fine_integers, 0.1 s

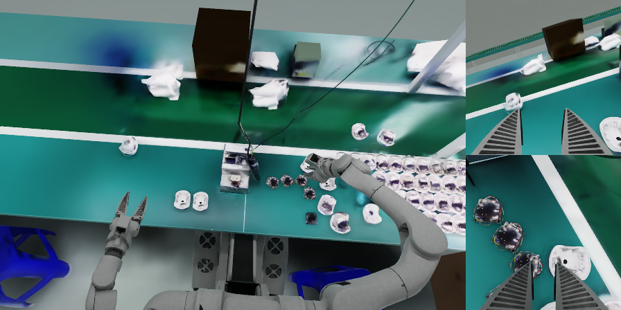R 587 -283 92, 33 18 -93, 86 -47 21, 32. L 367 453 202, 94 0 -35, -10 -96 -27, 62. Camera 35 57 1306, 45 2 -89, 7 -100 2
58704,-28268,9221,26112,16030,5957,3207,36749,45262,20203,-24267,3607,-16779,6192

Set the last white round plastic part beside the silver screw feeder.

59112,-29179,8893,26153,15827,5852,3348,36749,45261,20204,-24272,3594,-16746,6264
